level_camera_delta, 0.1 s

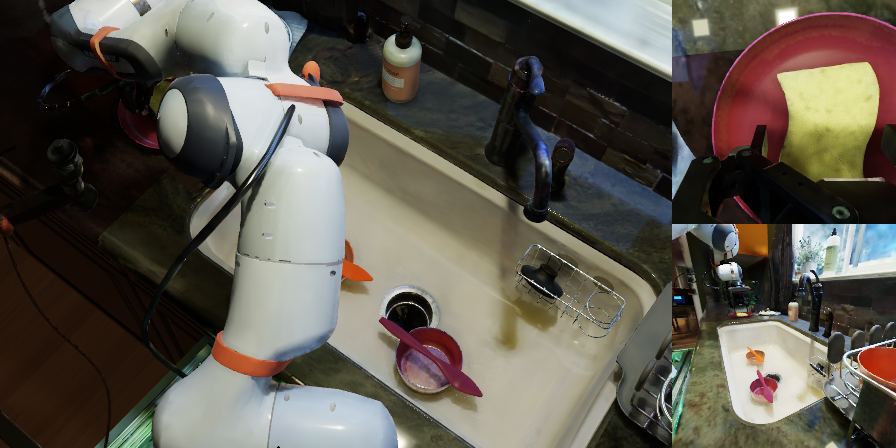R -290 1068 861, 21 98 -7, -67 9 -74, 88. Camera 1098, 0 87 50, 100 0 0

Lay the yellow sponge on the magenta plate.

R499455497499500500501
